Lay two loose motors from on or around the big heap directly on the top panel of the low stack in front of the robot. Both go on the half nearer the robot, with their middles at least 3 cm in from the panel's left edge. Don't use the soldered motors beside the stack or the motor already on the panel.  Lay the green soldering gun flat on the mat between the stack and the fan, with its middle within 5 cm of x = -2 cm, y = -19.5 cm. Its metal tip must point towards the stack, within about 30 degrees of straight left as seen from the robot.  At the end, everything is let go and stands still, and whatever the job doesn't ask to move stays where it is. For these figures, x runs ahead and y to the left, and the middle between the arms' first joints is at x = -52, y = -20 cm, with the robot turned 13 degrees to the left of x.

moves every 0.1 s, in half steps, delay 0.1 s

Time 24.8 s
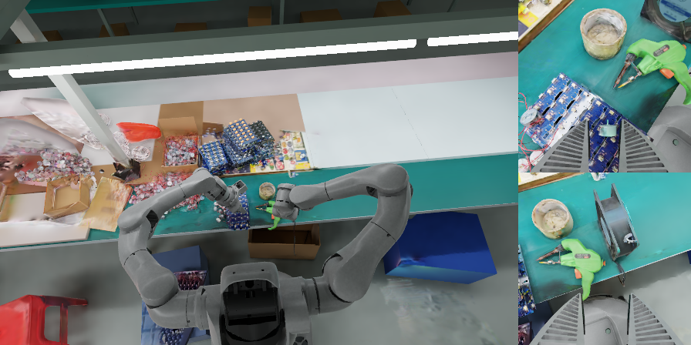C556 R518792383506597522597500474062e589674346 L467810404522595520566500425042e389698344

hold
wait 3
L492468493
L483438485
L449434480502504500500
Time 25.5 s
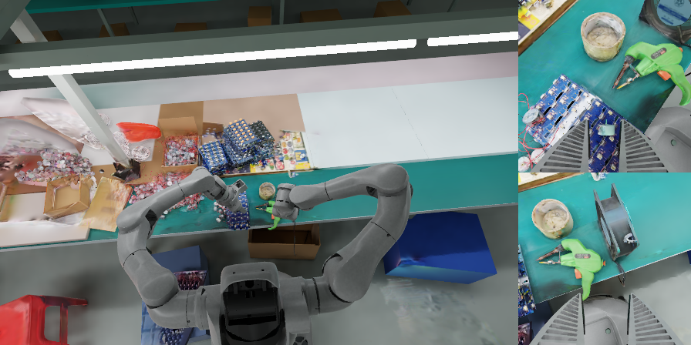C556 R518792383506597522597500474062e589674346 L467806403523595520567500425042e387696343

L424444476502506502500e441440456
L400488475502508502500e436452445
L395512486504508500500
L400538475500508500496
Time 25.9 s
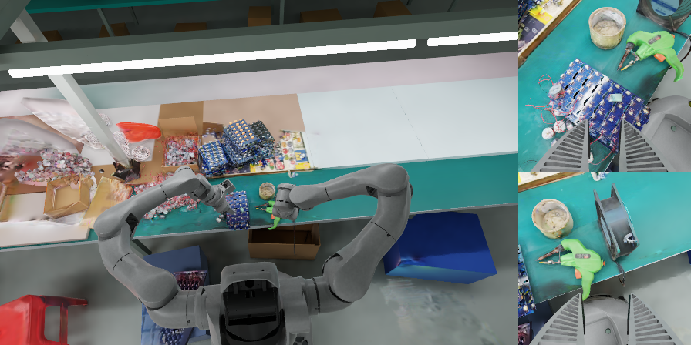C556 R518792383506597522597500474062e589674346 L450801398524595519562501421042e376688333

L410546471500506500500
L428542473500506500495
L440536475
L467520486
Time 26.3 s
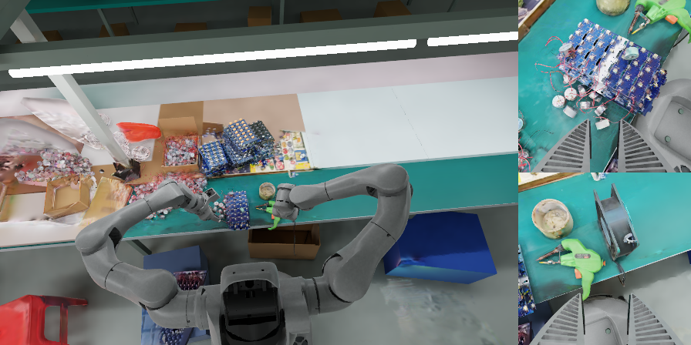C556 R518792383506597522597500474062e589674346 L436809394524595519558501419038e368688324

L488506493
hold
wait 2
L504522500500504500500
L510542505
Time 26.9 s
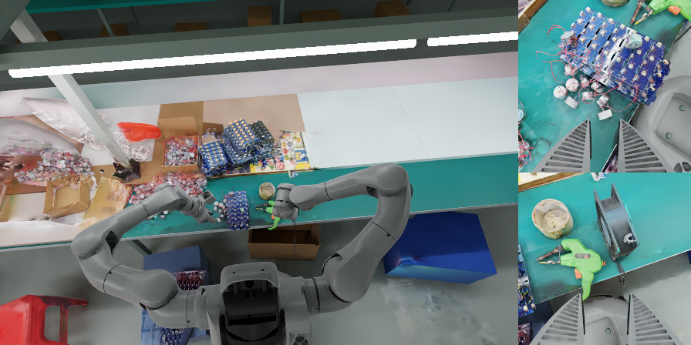C556 R518792383506597522597500474062e589674346 L433811393525595519558501419037e367689322

L512546505
L510542505
L506530504
L504518502
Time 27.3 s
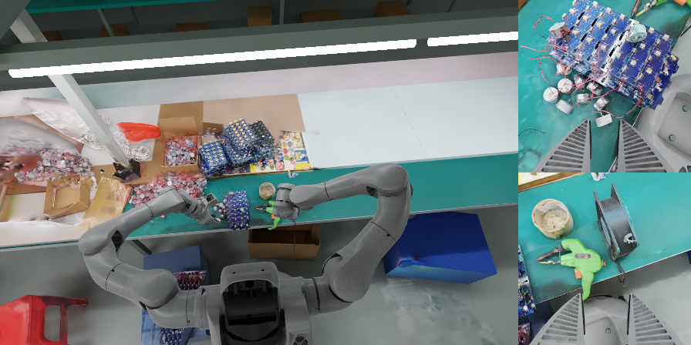C556 R518792383506597522597500474062e589674346 L435819393525595518557500418037e369692325

L500508504
L498504502
hold
hold
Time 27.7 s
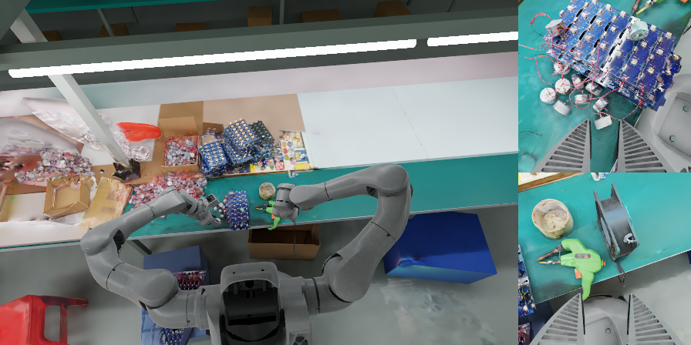C556 R518792383506597522597500474062e589674346 L435820394525595518557500418037e370694326

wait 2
L502510504
L504518506
L504512504500500500462
L500504502500500500462
L500500500500500500476
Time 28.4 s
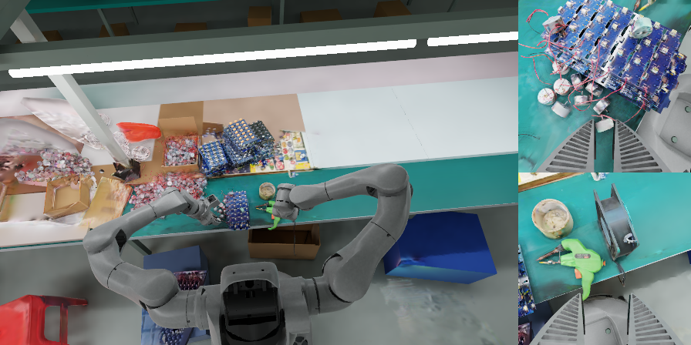C556 R518792383506597522597500474062e589674346 L436822394525595518557501418024e370694326

L500500500500500500476
L500500498500500500476
L498496498
L498490498
L496484496
L494480496
L496486496
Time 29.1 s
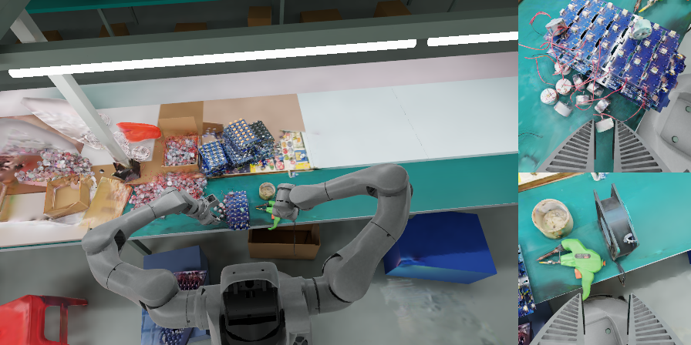C556 R518792383506597522597500474062e589674346 L435820394525595519557501418024e370694326

L500494496
L502498494
L500498494
L500498496
L500498496
L502498496
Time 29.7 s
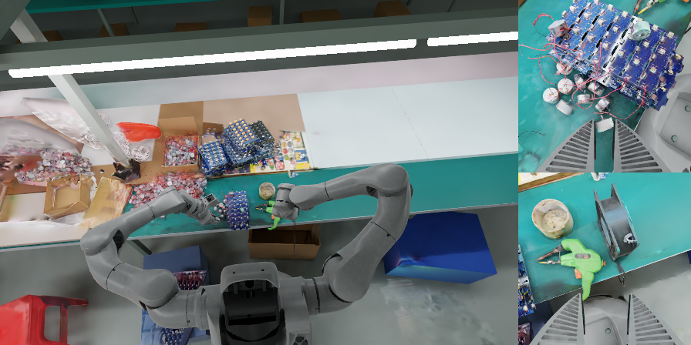C556 R518792383506597522597500474062e589674346 L435820394525595518557501418024e369693325

hold
hold
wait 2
L491500513
L482500527
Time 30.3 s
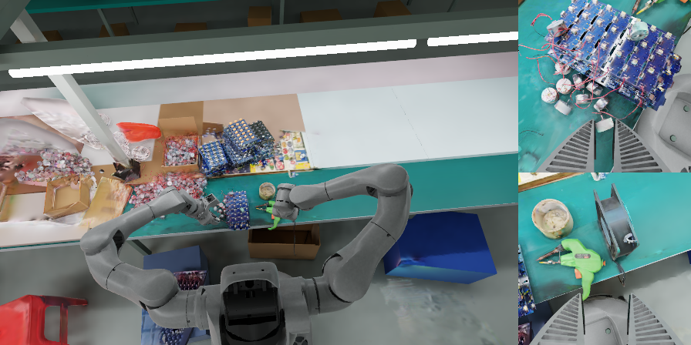C556 R518792383506597522597500474062e589674346 L435820394525595518557500418024e370693325

L481506537
L487510537
L496514526
L503514516
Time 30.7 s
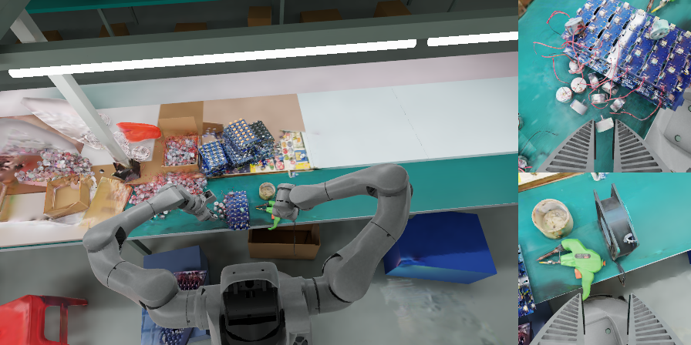C556 R518792383506597522597500474062e589674346 L431821399525595518558500418024e371693327

L503510508500500500514
L502506504500500500512
L502504502500500500511
L502502500
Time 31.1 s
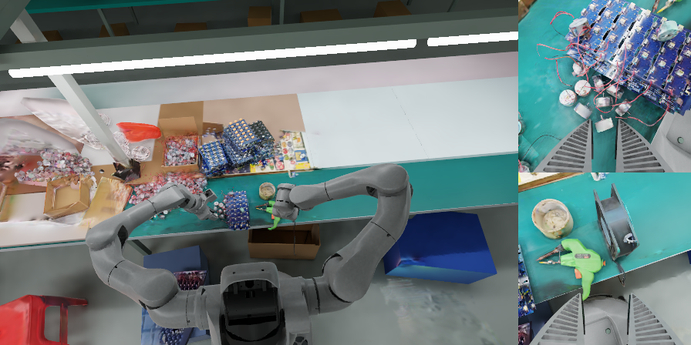C556 R518792383506597522597500474062e589674346 L432822401525595518558500418033e372694329

hold
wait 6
L488464493
L477428486
L447420488500482500500
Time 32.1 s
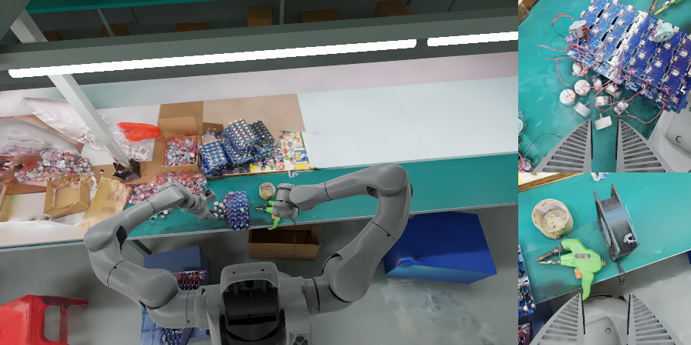C556 R518792383506597522597500474062e589674346 L430816400525595518557500418034e370691325

L423432490500464500500
L402460491500448502500
L396480492500440502500
L393496488498440502506
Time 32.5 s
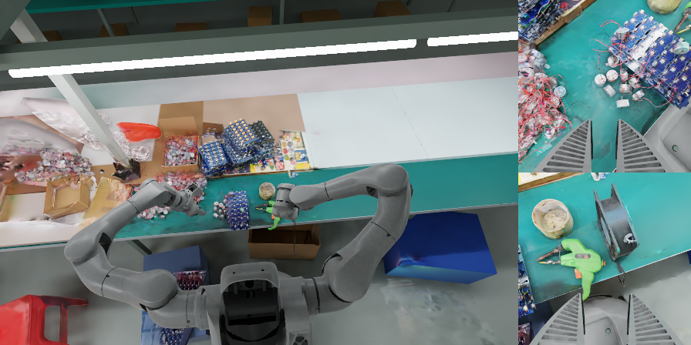C556 R518792383506597522597500474062e589674346 L414805400518595526582500442034e364686315

L392500490498438502506
L394502496500436502505
L396506500500438500500
L394512498500438500500
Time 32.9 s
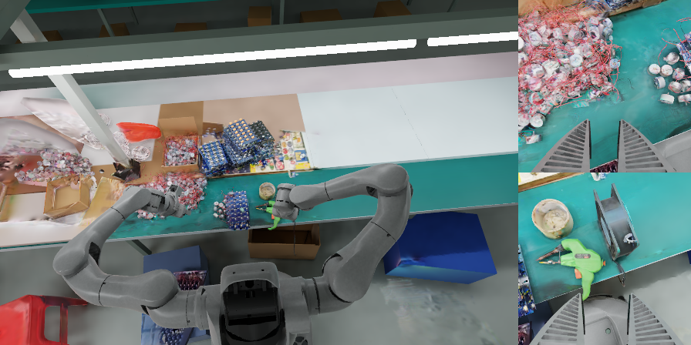C556 R518792383506597522597500474062e589674346 L394805398505595530599500483039e361686307

L396516496500436500500e492514473
L402518497500438500505e495516480
L405534483496440500505
L421524490498450500500
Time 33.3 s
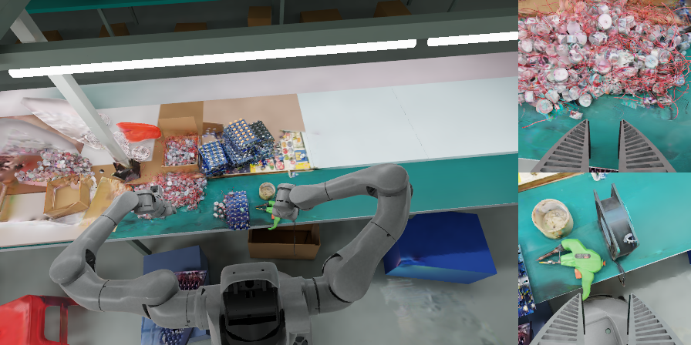C556 R518792383506597522597500474062e589674346 L376808399493595530597500522042e359687304

L432516497500460502500
L462510497500478502500
L490504499500494500500
hold
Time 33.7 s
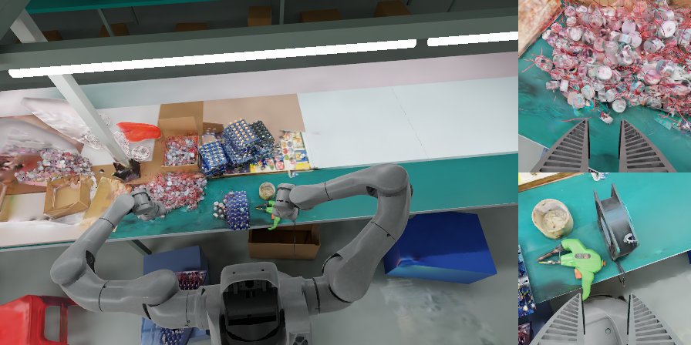C556 R518792383506597522597500474062e589674346 L365810398486595527590501544043e359689304

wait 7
L504522504
L505542510
L499544512
L495538514
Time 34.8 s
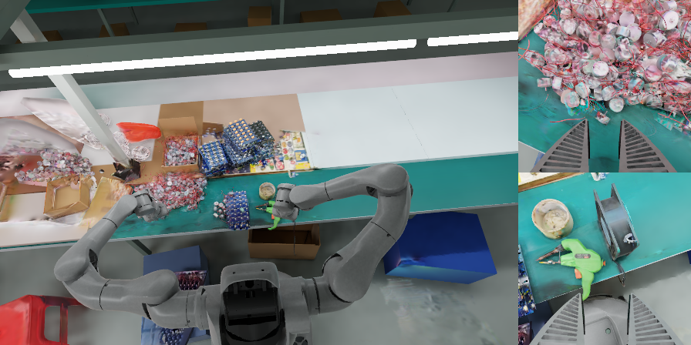C556 R518792383506597522597500474062e589674346 L367816399487595527590500544043e360691306

L493526510
L495516508
L496506506
L494502504
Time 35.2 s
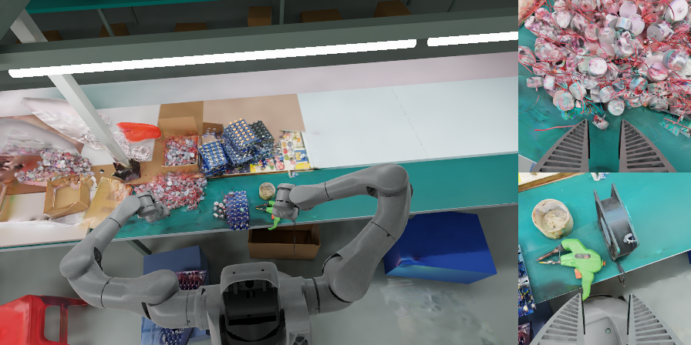C556 R518792383506597522597500474062e589674346 L367820400487595527590500544043e361693308

L494500504
L494500504
L494500502
L494500502
hold
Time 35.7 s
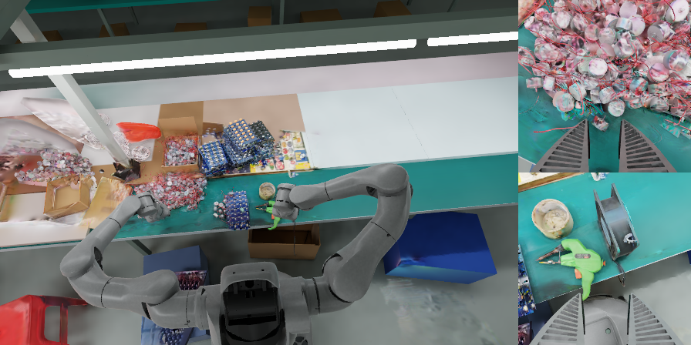C556 R518792383506597522597500474062e589674346 L366821400487595527590500544043e361693309

hold
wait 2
L498508502
L498514506
L498512504500498500460
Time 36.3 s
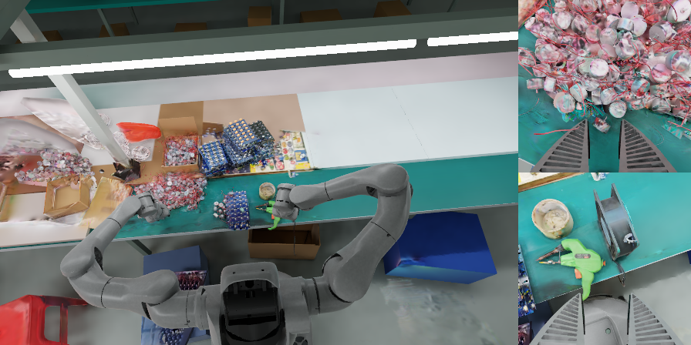C556 R518792383506597522597500474062e589674346 L366821401486595527590501544043e361694309

L500504502500498500460
L500502500500500500475
L502500500500500500476
L500500500500500500476
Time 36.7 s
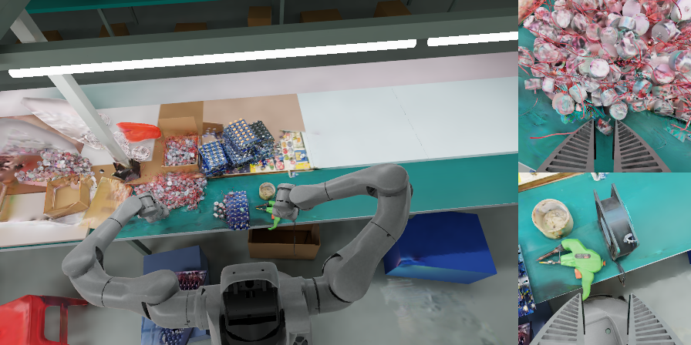C556 R518792383506597522597500474062e589674346 L365822401486595527590501544025e361694309

L504478494
L507456486
L511432483
L512420479
L507448488
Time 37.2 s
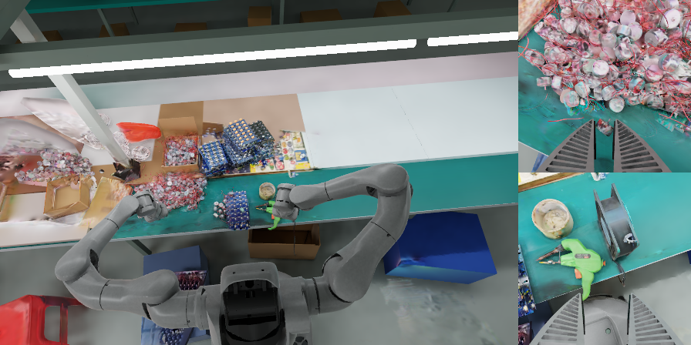C556 R518792383506597522597500474062e589674346 L367813398486595527589501545025e360691305

L500480496
L502496498
L504498498
L504498498
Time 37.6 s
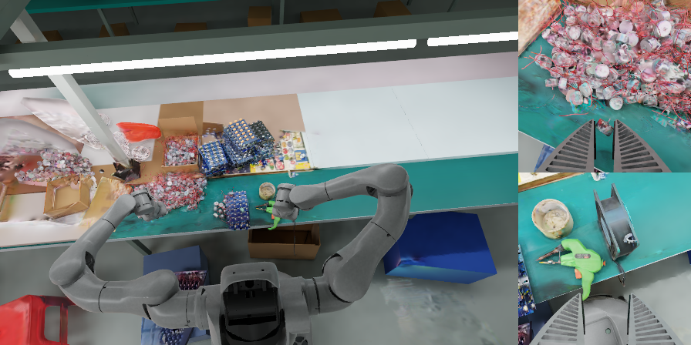C556 R518792383506597522597500474062e589674346 L367809397486595527589501545025e359688303

L504498498
L502498498
L502498500
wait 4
L540494499500512500490
L578488498500524500490
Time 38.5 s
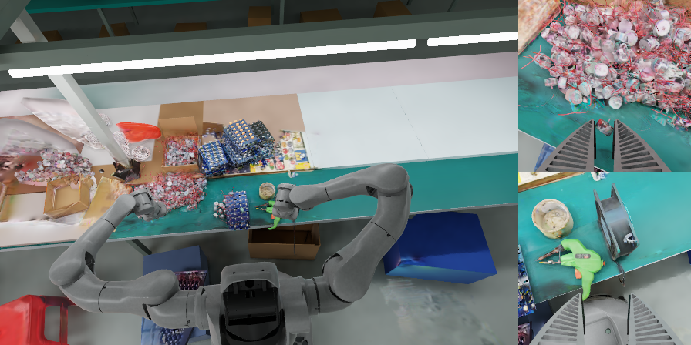C556 R518792383506597522597500474062e589674346 L369809397486595527590501543025e359688303

L606482500500534500490
L618480501502540500490
L626478501502542500490
L630478500500542500490
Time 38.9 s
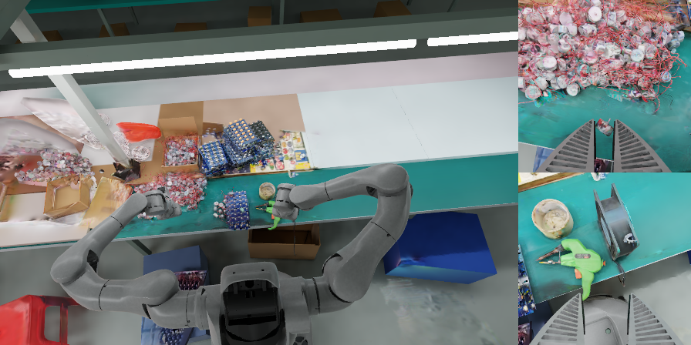C556 R518792383506597522597500474062e589674346 L394805396495595530599500517025e360688306

L630478502500542500490
L630478502502542500490
L630480504502542500490
L632480502502542500490
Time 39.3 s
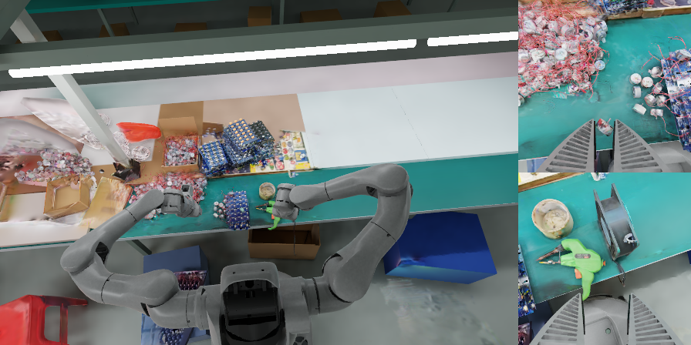C556 R518792383506597522597500474062e589674346 L420801395504595530599499488025e364690315

L632484502502542502490
L632488500502542502490
L634494502502542500490
L632500504502542500490
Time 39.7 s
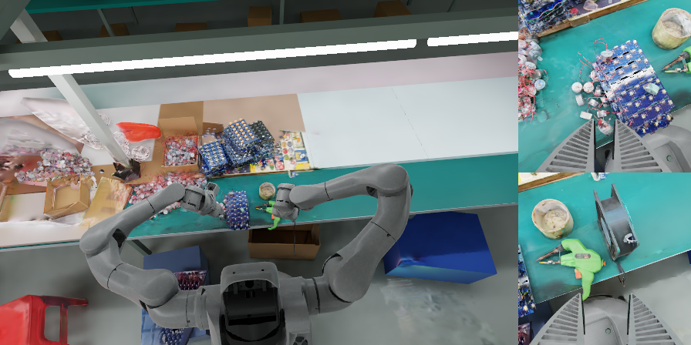C556 R518792383506597522597500474062e589674346 L444798395511595528593500463025e370692326

L610526500500532500490
L586550500500522500490e554512552
L546558497500510500490e534510531
L519540511
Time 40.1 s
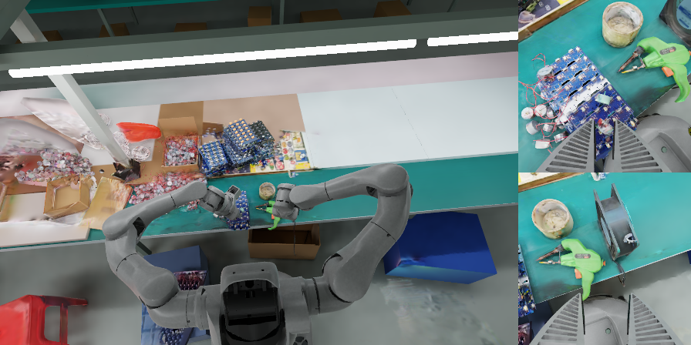C556 R518792383506597522597500474062e589674346 L463805394516595525583500445025e381696338

L503526508
L502518500
L500508502
L500506502e504490504
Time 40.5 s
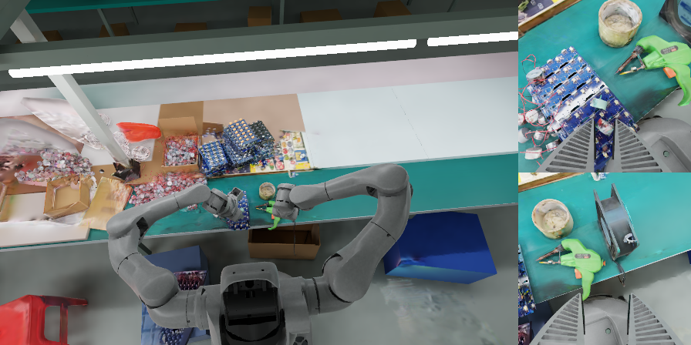C556 R518792383506597522597500474062e589674346 L464809394517595526583501444025e382697339

L500504504e504490504
L501494512
L501498508
L502498506
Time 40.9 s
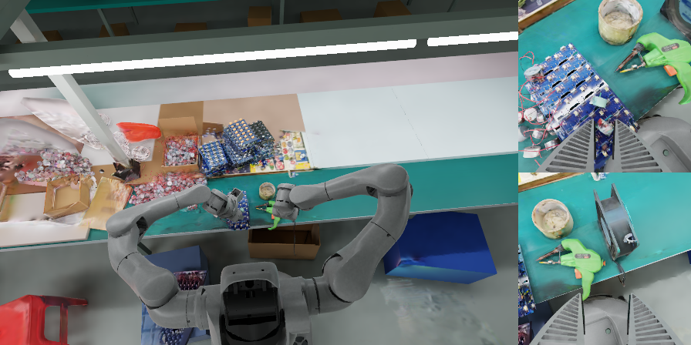C556 R518792383506597522597500474062e589674346 L464810395517595526583501444025e383696339

hold
hold
hold
L500502500500500500516
L500500500500500500516
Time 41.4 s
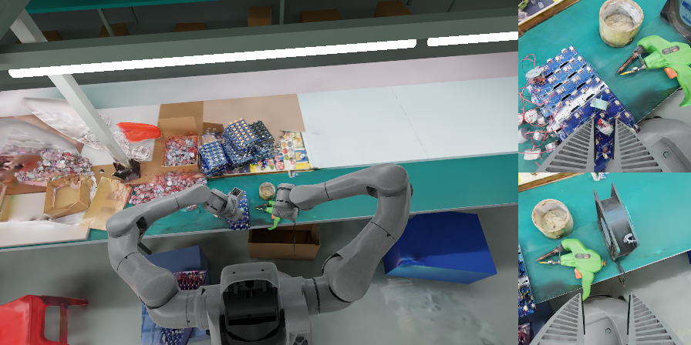C556 R518792383506597522597500474062e589674346 L464810395517595526583501445025e382696339

L500500500500500500514
hold
hold
hold
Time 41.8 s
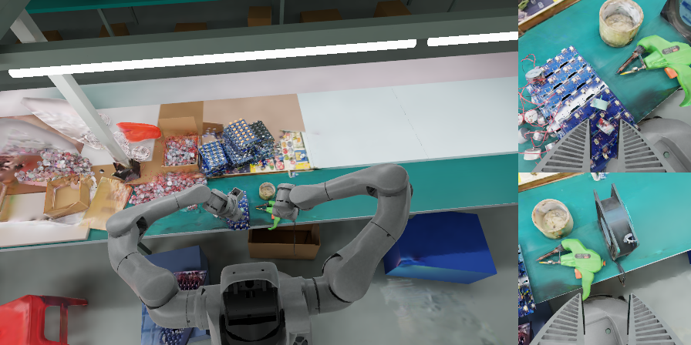C556 R518792383506597522597500474062e589674346 L464810395517595526583501445037e382695339

hold
L493462489
L484424479
L460400475
L440396469
L432412471e452428442
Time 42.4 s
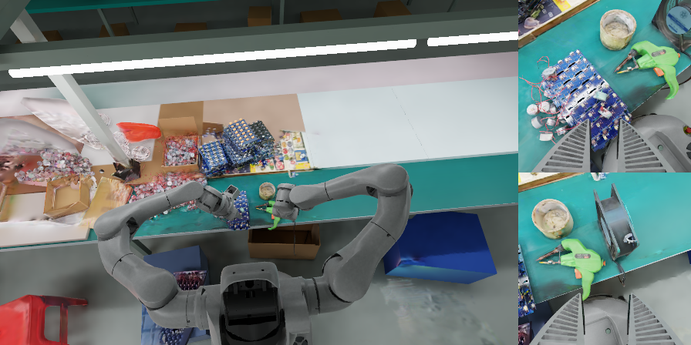C556 R518792383506597522597500474062e589674346 L459793389518595526583500445037e376687333

L434428475e460434443
L462452493
L486482499
L498500494
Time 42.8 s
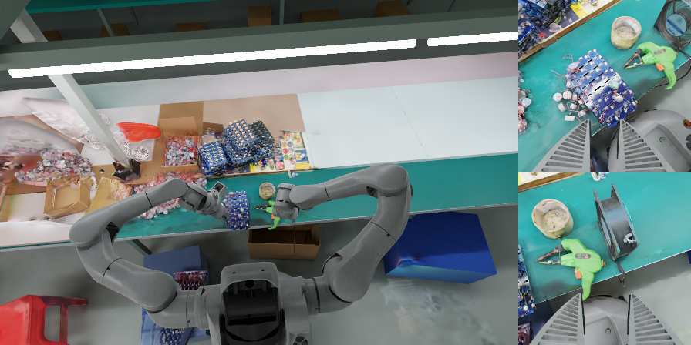C556 R518792383506597522597500474062e589674346 L450783387517595527584501445037e370678325

L500500494
L500500494
L498502494
L498502496
hold
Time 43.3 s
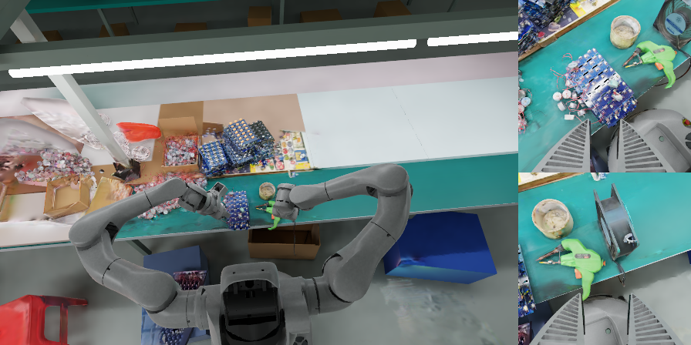C556 R518792383506597522597500474062e589674346 L450783386517595527583501445037e370678325

hold
hold
hold
hold
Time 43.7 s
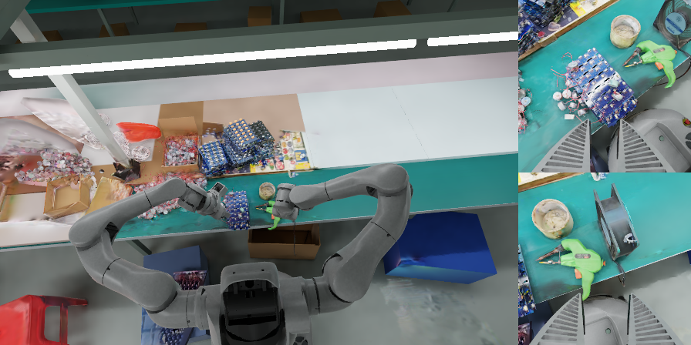C556 R518792383506597522597500474062e589674346 L450783386517595527583501445037e370678325

hold
hold
hold
hold
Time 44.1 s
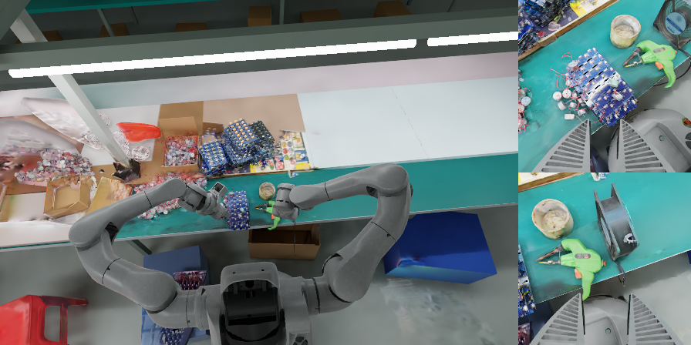C556 R518792383506597522597500474062e589674346 L450783386517595527583501445037e370678325

hold
hold
hold
hold
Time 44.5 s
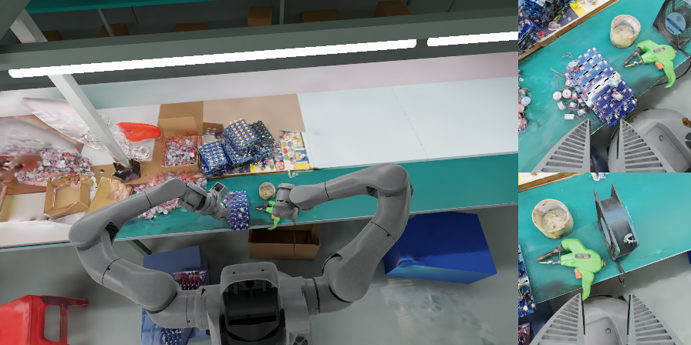C556 R518792383506597522597500474062e589674346 L450784386517595526583501445037e370678325

done
